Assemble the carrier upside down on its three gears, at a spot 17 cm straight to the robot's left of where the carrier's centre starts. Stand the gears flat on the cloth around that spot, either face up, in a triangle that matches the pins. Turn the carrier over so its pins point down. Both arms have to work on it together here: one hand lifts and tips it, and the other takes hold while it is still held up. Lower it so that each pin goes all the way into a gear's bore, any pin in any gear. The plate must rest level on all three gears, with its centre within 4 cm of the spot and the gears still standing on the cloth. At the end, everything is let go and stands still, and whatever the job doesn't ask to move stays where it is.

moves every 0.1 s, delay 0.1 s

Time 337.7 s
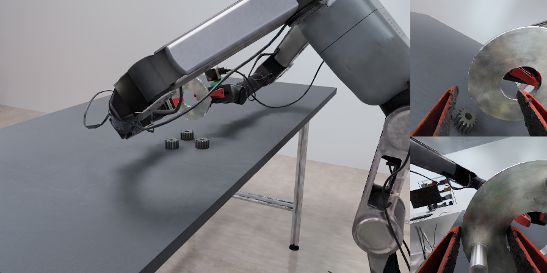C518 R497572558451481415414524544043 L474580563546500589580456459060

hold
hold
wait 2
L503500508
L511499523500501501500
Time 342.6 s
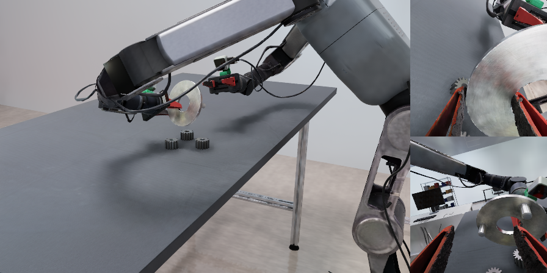C518 R505566572452480415413524543057 L476585562567535566571443458044

R503496509 L497501501493504503490
R504496509 L498503500491503504490
R504495509 L498502500491504505490
R502497508 L500499502494503503490
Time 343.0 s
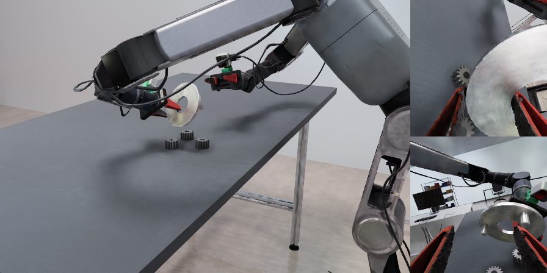C518 R506564575452480415413524543057 L475587561568546557571441462044

R502497507 L501499502495502503490
R502497507 L501501501494502503490
R502497507 L500501501494503503490
R502497506 L500500503495502503490
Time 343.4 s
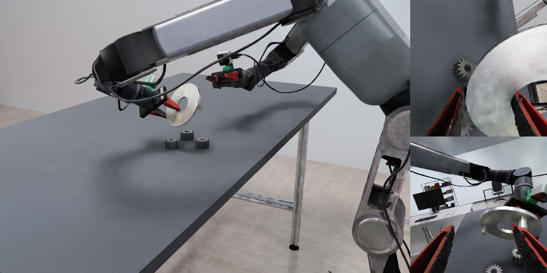C518 R507562577452480415413524543057 L475587560569553550572440465044

R502497506 L499500503495502503490
R501498505 L499500502497501502490
R500500503 L499501502493502505490
L498503500487503508490
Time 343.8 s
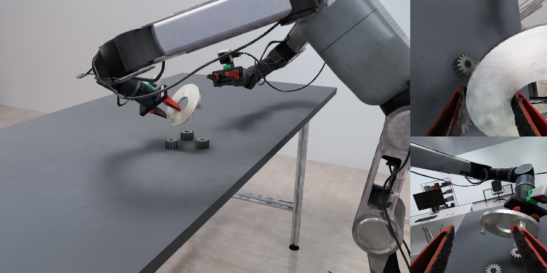C518 R508562578452480415413524543057 L475588560568559543573440468044

L499501501486504511490
L501500503487504512490
L501501502487504513490
L500501503488503513490
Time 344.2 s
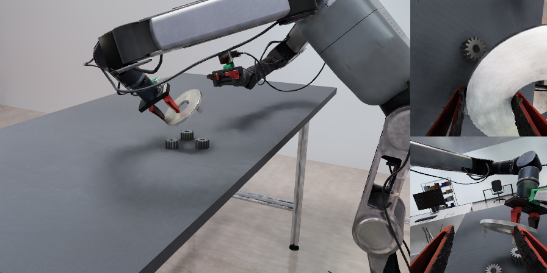C518 R508562578452480415413524543057 L474589558559576526580445478044

L500501504489502514490
L500501503490501515490
L501501503491500515490
L500501503492499515490
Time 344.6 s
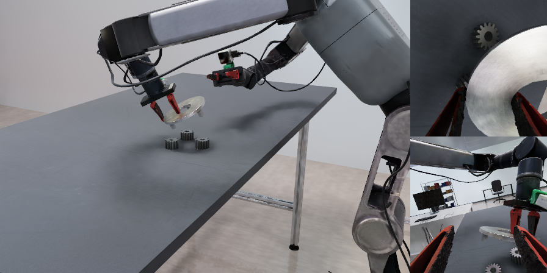C518 R508562578452480415413524543057 L473590557543590510590458487044

L500501504494499516490
L500501504495498517490
L501501504497497516490
L500502504498496516490
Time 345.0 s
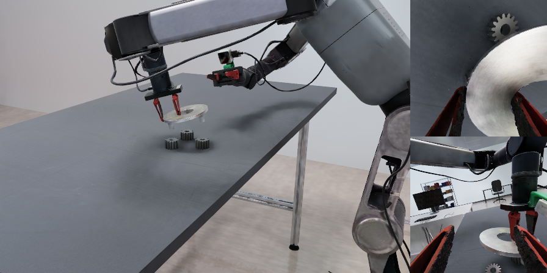C518 R508562579452480415413524543057 L473591557522598501597478495044

L500502503500495516490
L501503503501494515490
L503503503501497508490
L503502504501500503490
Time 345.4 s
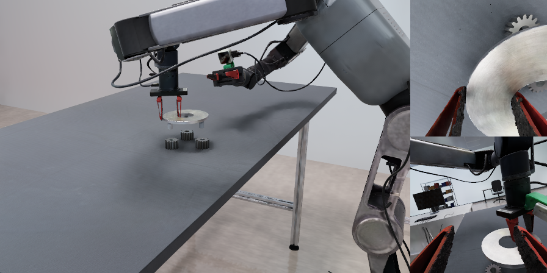C518 R508562579452480415413524543057 L472591556502600499600498505044

L501502504
L501502504
L501502504
L500501504
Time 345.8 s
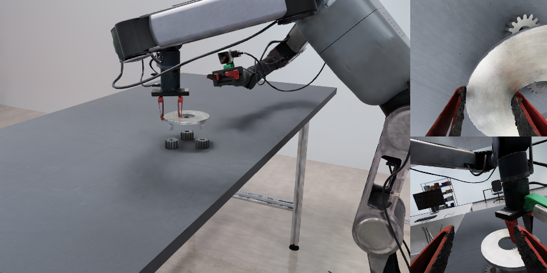C518 R508562579452480415413524543057 L472591556500600499600500505044

L501501502
hold
hold
hold
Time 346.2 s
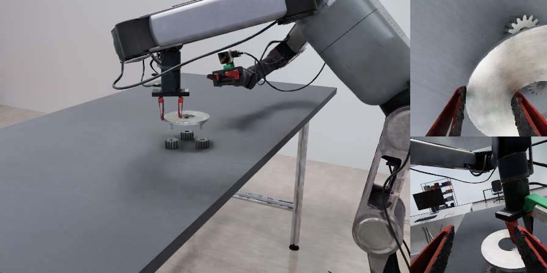C518 R508562579452480415413524543057 L472591557500600499600500504044

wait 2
L499506501
L498519501
L499523500
L500515499
L500504500
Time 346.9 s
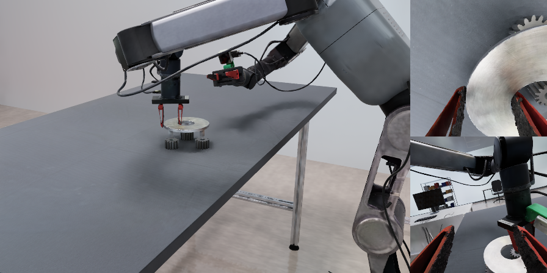C518 R508562579452480415413524543057 L472597557500600500600500504044

L499499502
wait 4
L499500501
L500502501
L501503501
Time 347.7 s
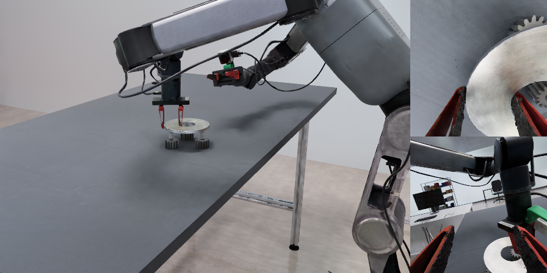C518 R508562579452480415413524543057 L472598557500600500600500504044

L502503501
L502503500
L501504500
L501504500
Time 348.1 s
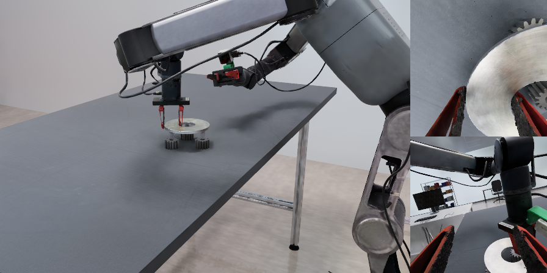C518 R508562579452480415413524543057 L472598558499600500600501504044

L501505500
L502504500
L502504499
L501504499
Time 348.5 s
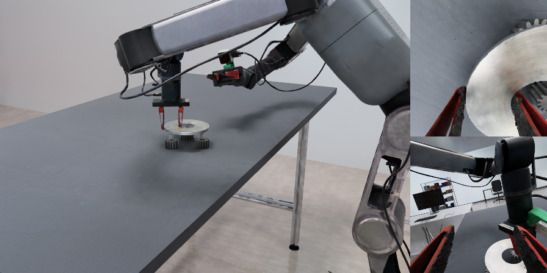C518 R508562579452480415413524543057 L472599558499600500600501505044

L501505499
L501505499
L501505499
L501505499
L501504499
L501504499
L501504500
L501504499
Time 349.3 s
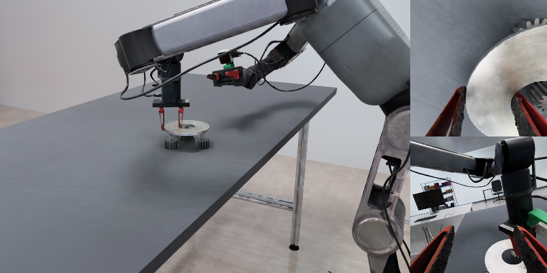C518 R508562579452480415413524543057 L472600558499600500600501504044

L501502499
L500498500
L500497500
L500498500
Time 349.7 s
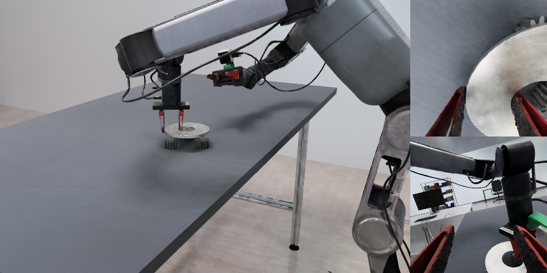C518 R508562579452480415413524543057 L473601558500600500600500505044

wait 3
L500503500
L500507500
L500511500
L501513500
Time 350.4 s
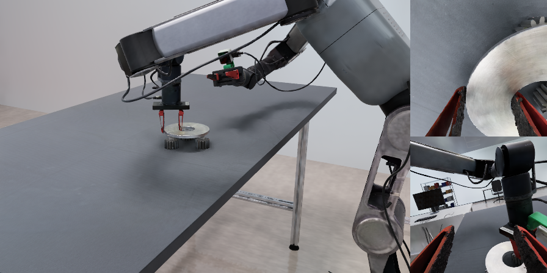C518 R508562579452480415413524543057 L472602558499600500600501504044

L501510500
L501507500
L501505501500501500514
L501504500500501500513
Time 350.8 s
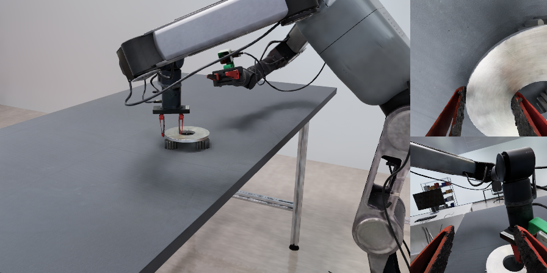C518 R508562579452480415413524543057 L473605558499600500600501504044

L501503500500500500512
L500503500
L500503500
L500503500
